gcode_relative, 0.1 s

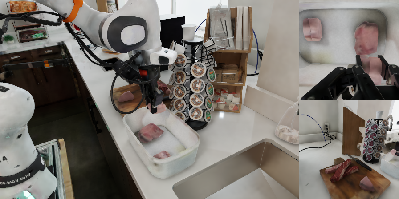R 432 -13 141, -1 -1 -100, -3 100 -1, 32. Camera 199 -550 512, 34 80 -50, 90 -43 -8

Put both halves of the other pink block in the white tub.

G91 G1 X1.4 Y-11.0 Z0.4 A0.0 B0.0 C0.0 S0.0
